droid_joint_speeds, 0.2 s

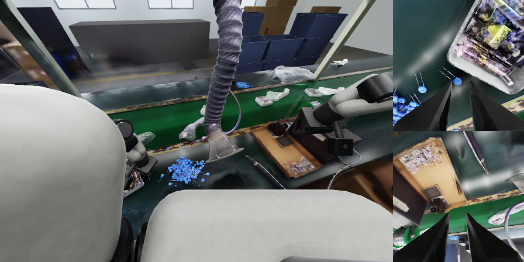R joints 60 97 103 -120 24 -73 -99, 353 -296 226, 29 0 -96, 2 100 0, 26. L joints -51 79 -74 -121 -90 -57 -23, 307 268 16, -1 1 -100, 39 92 1, 26. Torso joints 543. Base. Camera 63 60 529, 69 -1 -72, 0 -100 1

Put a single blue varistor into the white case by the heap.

[0.00, 0.00, 0.00, 0.00, 0.00, 0.00, 0.00, 0.71, 0.02, -0.01, 0.00, 0.01, -0.02, 0.02, 0.00, 0.70, 0.000, 0.000, 0.000, 0.00]
